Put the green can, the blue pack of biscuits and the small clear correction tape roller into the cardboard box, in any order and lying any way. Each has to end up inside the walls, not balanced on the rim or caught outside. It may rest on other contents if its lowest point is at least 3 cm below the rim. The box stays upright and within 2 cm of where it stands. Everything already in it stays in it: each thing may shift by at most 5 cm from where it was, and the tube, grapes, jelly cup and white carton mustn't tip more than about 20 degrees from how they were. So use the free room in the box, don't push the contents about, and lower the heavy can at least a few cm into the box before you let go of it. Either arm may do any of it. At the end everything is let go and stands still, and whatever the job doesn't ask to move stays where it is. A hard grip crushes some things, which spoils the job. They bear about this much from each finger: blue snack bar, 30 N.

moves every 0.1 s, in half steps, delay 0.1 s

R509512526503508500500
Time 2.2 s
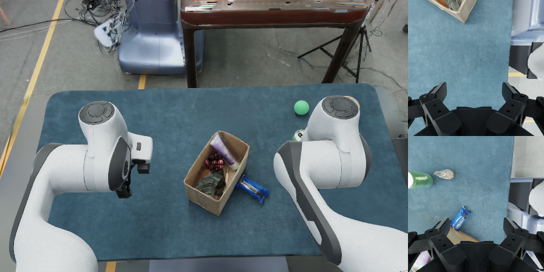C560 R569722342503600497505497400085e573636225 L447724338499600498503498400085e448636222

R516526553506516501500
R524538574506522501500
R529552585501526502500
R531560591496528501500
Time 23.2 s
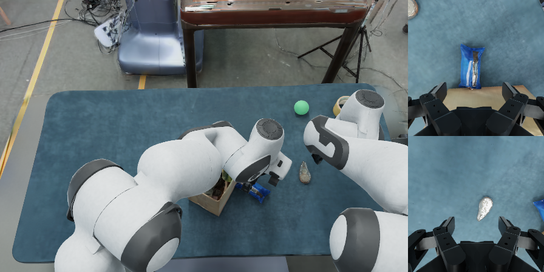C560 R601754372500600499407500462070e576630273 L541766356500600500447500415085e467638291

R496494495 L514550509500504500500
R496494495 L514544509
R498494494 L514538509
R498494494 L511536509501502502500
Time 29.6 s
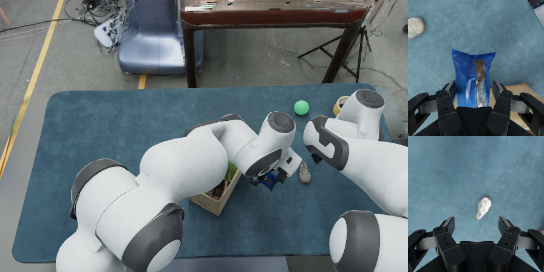C560 R601753371499600500407499462070e576630272 L547759356500600499439499421056e468638290

hold
hold
L501504502
L504504502
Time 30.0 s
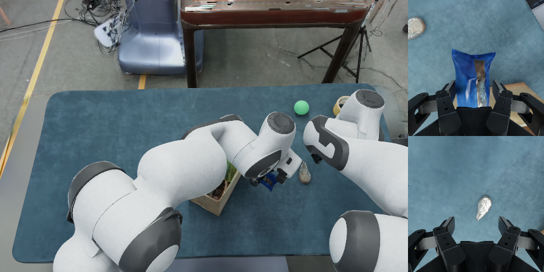C560 R601753371499600500407499462070e576630272 L546758356500600500439500421056e467637288

L504504502
L505504504
L505504504
L505504504
L505504504
L505504504
L513476501
L520446498
L528418495
L523422491
L486428491502500503500
L447440491501496504500
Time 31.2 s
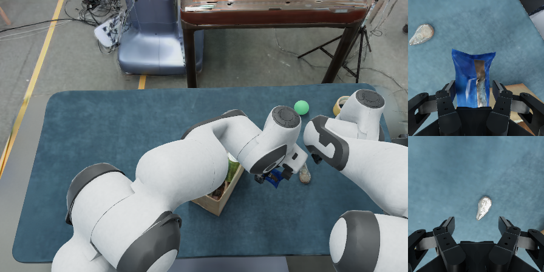C560 R601753371499600500407499462070e576630272 L550750356502600500439501420056e466636285

L424452493501496504500
L400462495495494496500
L389466496490492490500
L399474494490492490500
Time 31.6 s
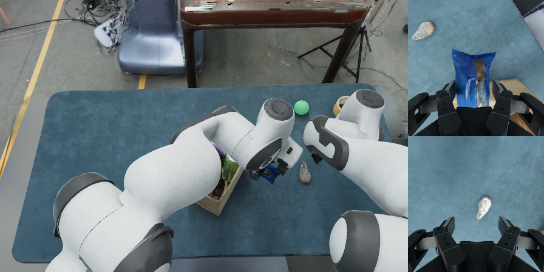C560 R601753371499600500407499462070e576630272 L543745356504600498441501419056e464634280

R490530500 L402476494488492484500
R478558501 L409478489484494477500
R477566499 L425480485485496479500
R470586497 L419482487484496477500
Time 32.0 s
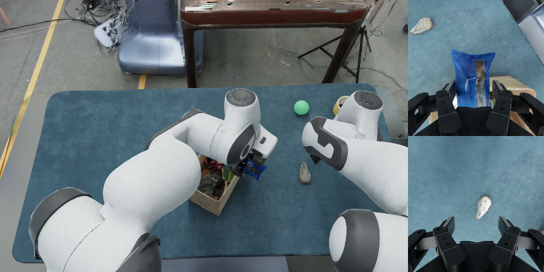C560 R600755372499600501408500462070e576630274 L531742358516598491445501417056e459631274

R469596495 L419482487481494474500
R473584497 L432482485484496477500
R473590497 L426484487481496474500
R474592499 L425486485480496472500
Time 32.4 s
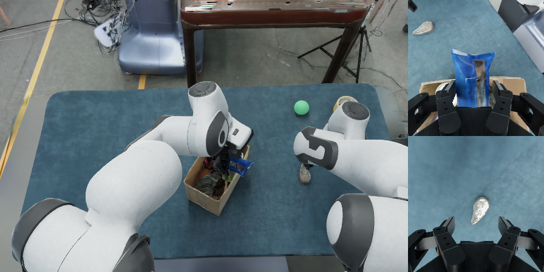C560 R596767371499600500408500460070e577632281 L521741358530594483447501415056e456630272

R479580498 L436488482482496476500
R483558497 L435508485483496473500
R486534498 L439526484482496471500
R490514500 L457554482485498479500
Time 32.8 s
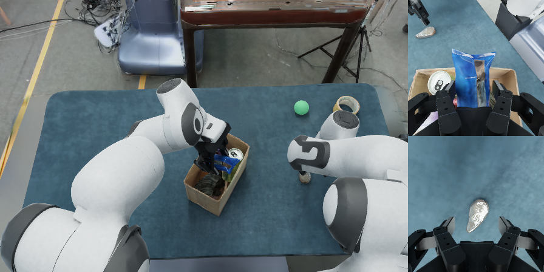C560 R595777371500600500408500460070e577634289 L512741358543587477450501413056e454630272

R488504501 L474580484489500488500
R490502503 L493590487491502494500
R488502501 L505576494495502496500
R491502501 L509568499
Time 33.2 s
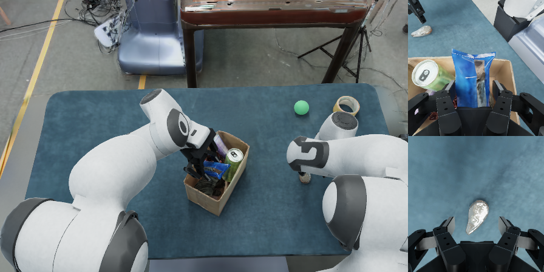C560 R594778371500600500408500461070e577635290 L506750356550582473451501413056e453631277

R494502499 L510556500
L510550497
R503502498 L512544496
R505502496 L511534495
